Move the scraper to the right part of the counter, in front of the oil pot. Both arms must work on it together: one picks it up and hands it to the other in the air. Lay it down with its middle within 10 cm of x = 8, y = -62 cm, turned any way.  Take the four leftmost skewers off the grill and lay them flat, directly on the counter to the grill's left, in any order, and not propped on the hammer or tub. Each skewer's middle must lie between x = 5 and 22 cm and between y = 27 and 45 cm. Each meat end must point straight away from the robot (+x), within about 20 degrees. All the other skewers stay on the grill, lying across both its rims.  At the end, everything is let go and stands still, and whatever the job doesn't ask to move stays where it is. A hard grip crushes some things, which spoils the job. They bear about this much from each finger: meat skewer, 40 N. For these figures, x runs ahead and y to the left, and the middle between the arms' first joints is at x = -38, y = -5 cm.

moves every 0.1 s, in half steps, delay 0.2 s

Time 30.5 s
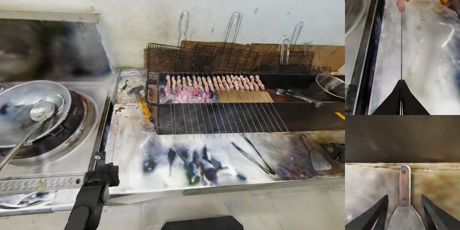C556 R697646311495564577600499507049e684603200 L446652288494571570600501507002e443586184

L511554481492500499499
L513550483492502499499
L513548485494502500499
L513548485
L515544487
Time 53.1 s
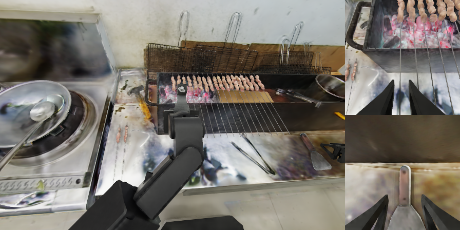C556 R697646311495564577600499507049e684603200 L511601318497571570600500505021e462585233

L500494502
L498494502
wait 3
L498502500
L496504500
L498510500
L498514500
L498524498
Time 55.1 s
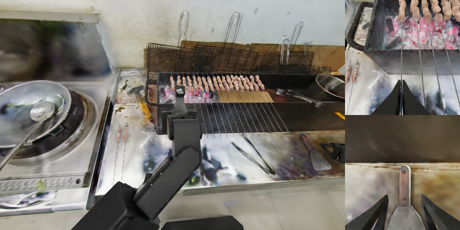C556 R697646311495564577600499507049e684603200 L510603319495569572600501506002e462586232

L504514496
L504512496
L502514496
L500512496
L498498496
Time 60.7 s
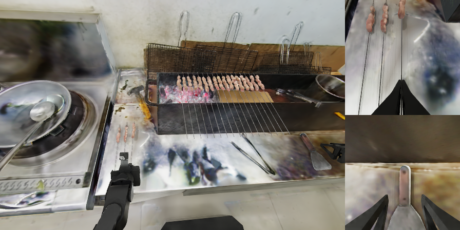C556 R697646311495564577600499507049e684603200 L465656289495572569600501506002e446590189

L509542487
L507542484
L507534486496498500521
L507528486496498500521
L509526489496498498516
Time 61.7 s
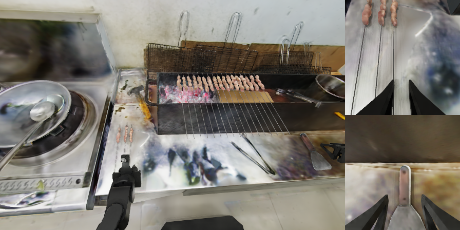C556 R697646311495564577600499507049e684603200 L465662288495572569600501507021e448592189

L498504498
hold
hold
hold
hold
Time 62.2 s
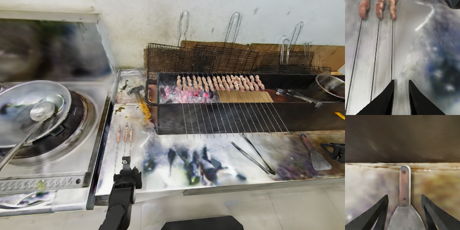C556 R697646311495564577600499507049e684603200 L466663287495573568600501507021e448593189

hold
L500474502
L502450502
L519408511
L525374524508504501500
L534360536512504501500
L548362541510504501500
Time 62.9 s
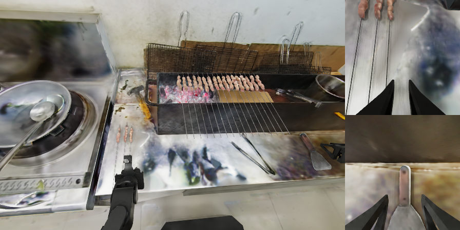C556 R697646311495564577600499507049e684603200 L468658285494576565600501508021e447592189

L553356549512506501500
L553356547512506501500e498490536
L552364537510506501500e501492540
L556368538510504497500
L563362542512506497500
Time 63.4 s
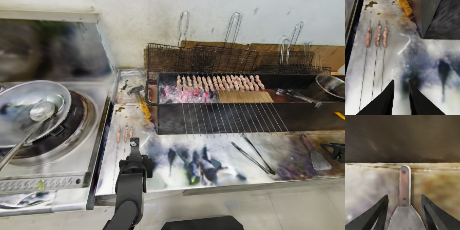C556 R697646311495564577600499507049e684603200 L477632291493576565600502508021e446588194

L568366540512506499500
L572380537510506499500
L578388539508508497500
L574408541508506499500
L568428540508506501500
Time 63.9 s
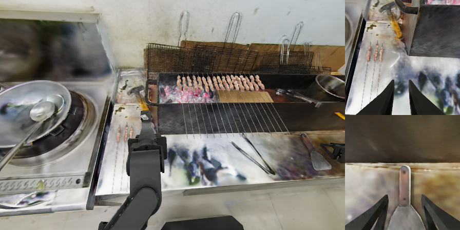C556 R697646311495564577600499507049e684603200 L489606299493574567600501509021e448586209

L568456536504506498500
L564466540
L557476544e534476572
L557482546e532470570
L532486530
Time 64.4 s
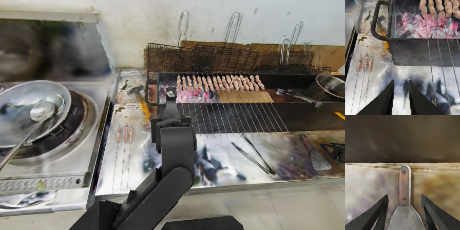C556 R697646311495564577600499507049e684603200 L505594308495572570600500507021e456585226

L532496526
L529502524
L536498528e522478539
L523492519e506470530
L507498512
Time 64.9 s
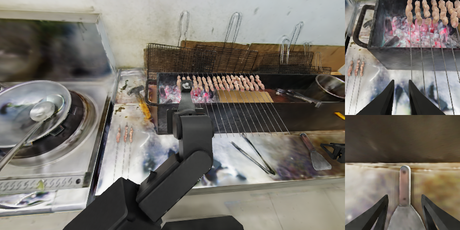C556 R697646311495564577600499507049e684603200 L514595315495572569600500507021e463583236

L501508510
L504516506
L510516505
L510518503e500490506
L508522501e498488506
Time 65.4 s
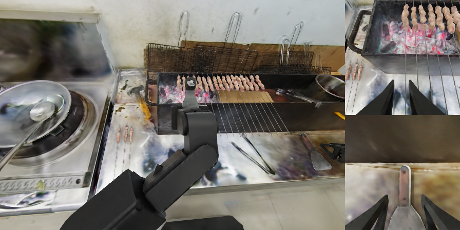C556 R697646311495564577600499507049e684603200 L516595318494570571600500508021e464581239

L502516502
L496504506
L498502502
hold
hold
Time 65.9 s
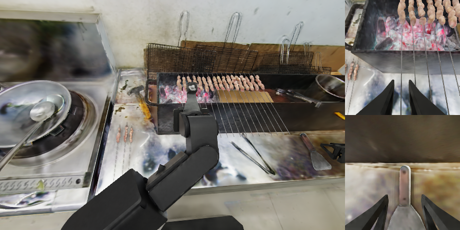C556 R697646311495564577600499507049e684603200 L518599319495571571600500507021e465581240

hold
L500500500
L498504500
L498506502
L496512500
L496518500
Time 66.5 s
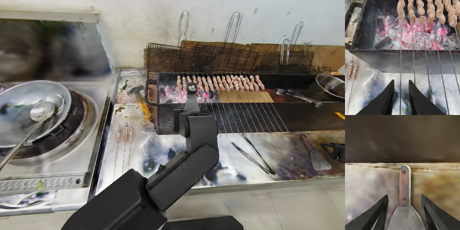C556 R697646311495564577600499507049e684603200 L518600319495571570600500507021e465581240

L498524498
L498530496
L498530496
L500520498500500500485
L502512498498500500485
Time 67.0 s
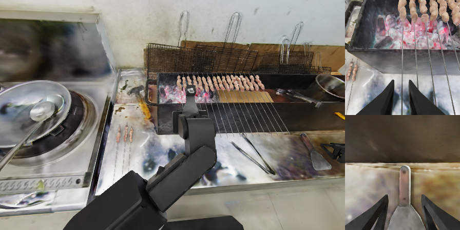C556 R697646311495564577600499507049e684603200 L517603319495570571600500507021e465582239

L502506498498500500493
L502502500
hold
hold
L502502500500500500496
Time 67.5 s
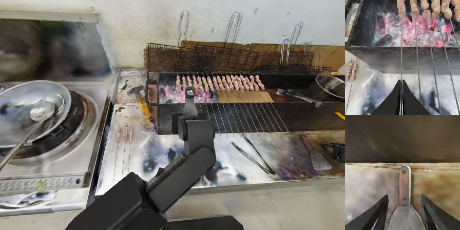C556 R697646311495564577600499507049e684603200 L517604319495570571600501507002e465583238

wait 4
L500490498
L498476498
L488454499
L478438501
L480444503506502500499
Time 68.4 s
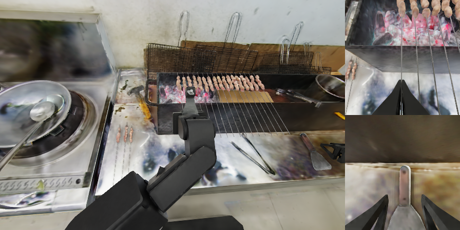C556 R697646311495564577600499507049e684603200 L518604318495572569600501507001e465582239

L480458503508500501499
L484476501
L488478499
L488478499
L488478499e486482499
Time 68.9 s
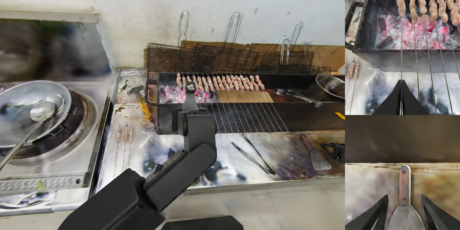C556 R697646311495564577600499507049e684603200 L517600318495572569600501506002e464580239

L488482501
L492484503
hold
L504502498
hold
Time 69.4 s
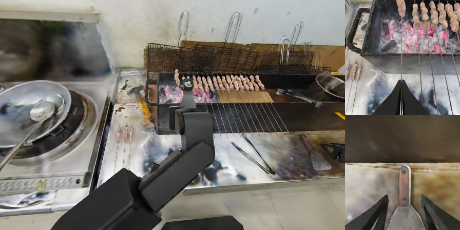C556 R697646311495564577600499507049e684603200 L515597319495571570600500507002e462578239

hold
hold
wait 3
L476500492
L455500485
L429502477
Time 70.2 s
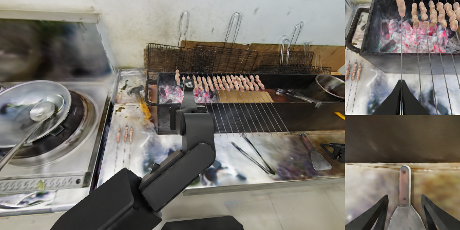C556 R697646311495564577600499507049e684603200 L515597318496571571600500506002e461577238

L421504475
L426510469
L426508469
L424504471
L424504471
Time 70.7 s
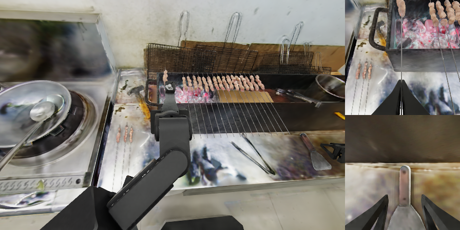C556 R697646311495564577600499507049e684603200 L501595314496570571600501505002e452575228

L426506471
L426506471
L424512469
L426518467498494500499
L434536466496494500499e480502437
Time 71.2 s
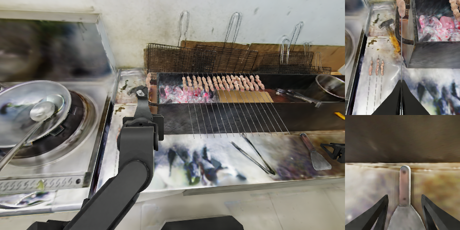C556 R697646311495564577600499507049e684603200 L484595308496570571600501505002e442571214

L446548467e486506441
L460568467
L462574470494496500499
L474578474494496500499
L479580477494494502499
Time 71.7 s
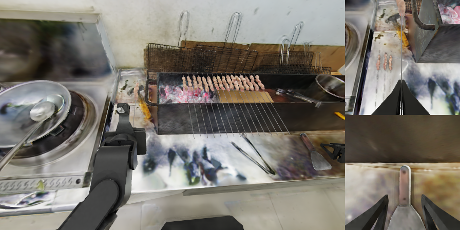C556 R697646311495564577600499507049e684603200 L474604301496570572600500505002e438570202

L485582477494496502499
L493588478494496500499
L498594474494496500499
L506598474492498499499
L508598474492500497499
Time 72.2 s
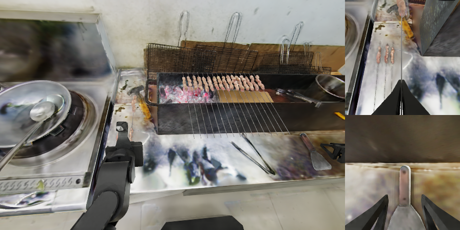C556 R697646311495564577600499507049e684603200 L471618297494570572600501507002e438574197

L504596476494498500499e521548483
L502598472492498499499e523550481
L506598472492498496499
L497586478494496498499
L491586477496494502499
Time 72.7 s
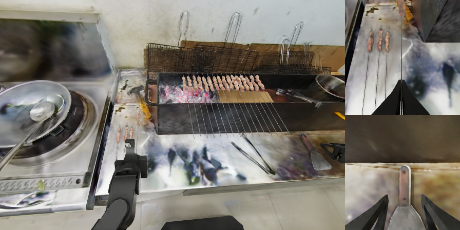C556 R697646311495564577600499507049e684603200 L474637292496571570600501505002e442582194

L497564480494496500499
L504568476492498497499
L503562482
L503574478492498499499
L507560478492498499499
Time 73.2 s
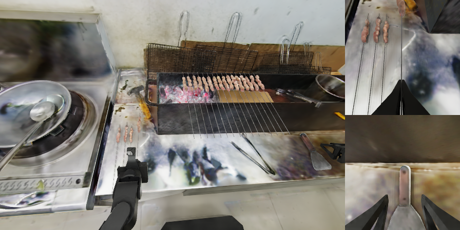C556 R697646311495564577600499507049e684603200 L472648291495571571600501506001e444586193

L503548484494498500499
L501544486
L501548484
L503546482
L505544482
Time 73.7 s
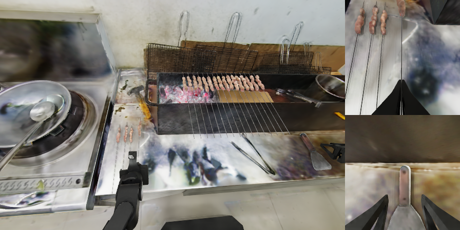C556 R697646311495564577600499507049e684603200 L472655290495571570600501507001e446590193

L505542484
L505542484
L505540484
L505534484494500500521
L505528484496500500521
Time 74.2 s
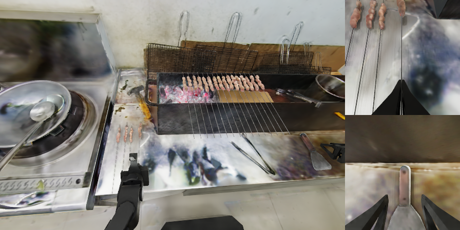C556 R697646311495564577600499507049e684603200 L473660289495572570600501507001e447591193

L505526484496498500516e511516491
L505526484
L507526484
L501520490
L497514492
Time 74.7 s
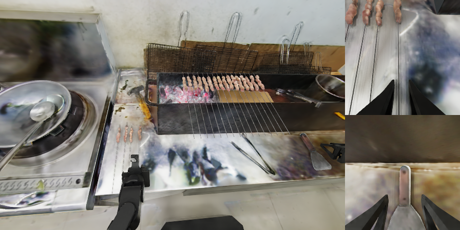C556 R697646311495564577600499507049e684603200 L474662288495572569600501506021e448592193

L498508496
hold
hold
hold
hold
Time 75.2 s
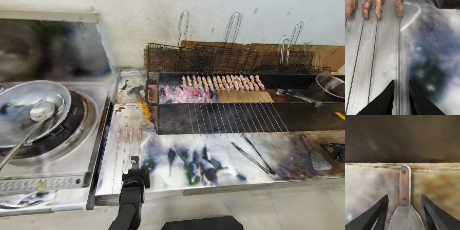C556 R697646311495564577600499507049e684603200 L473664287495573568600501507021e449593192

hold
L500482498
L500462498
L502426494
L501398490
L494386476506504502500
L502388466504504500500
L511400457
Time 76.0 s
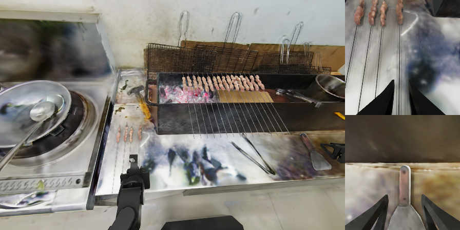C556 R697646311495564577600499507049e684603200 L473653285493574567600501509021e446589190

L512404463504506498500
L509436477504506498500e481468477
L507468490e493486488
L504488498
L506490500
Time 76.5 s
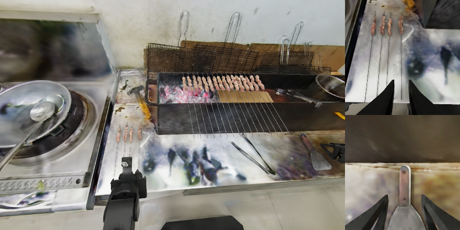C556 R697646311495564577600499507049e684603200 L473635278494573568600501508021e439578183

L506490500
L506490500
L504492500
L502494500
hold
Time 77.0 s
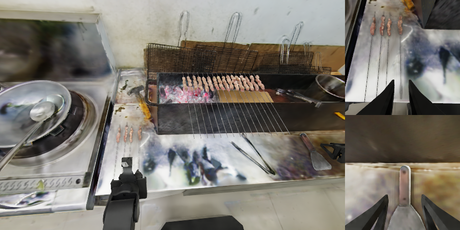C556 R697646311495564577600499507049e684603200 L474634277495573568600500507021e439578183

hold
L496498500
hold
hold
hold
hold
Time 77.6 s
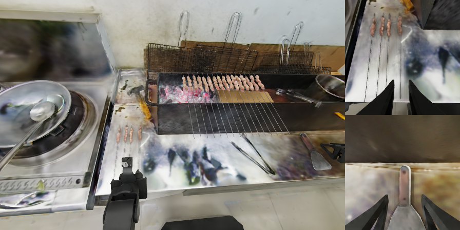C556 R697646311495564577600499507049e684603200 L474634277495573568600500507021e439578183

hold
hold
hold
hold
hold
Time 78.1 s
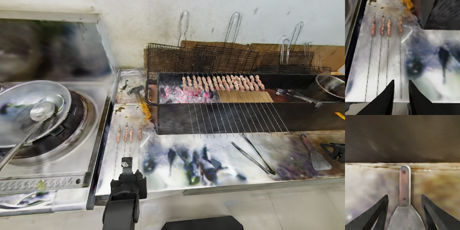C556 R697646311495564577600499507049e684603200 L474634277495573568600500507021e439578183

hold
hold
hold
hold
hold
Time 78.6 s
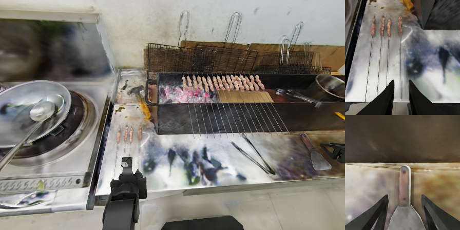C556 R697646311495564577600499507049e684603200 L474634277495573568600500507021e439578183

hold
hold
hold
hold
hold
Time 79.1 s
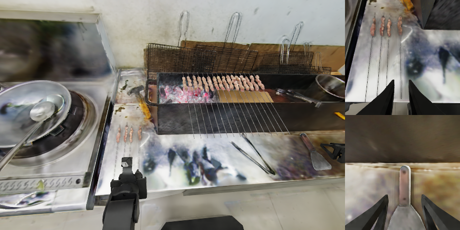C556 R697646311495564577600499507049e684603200 L474634277495573568600500507021e439578183

done
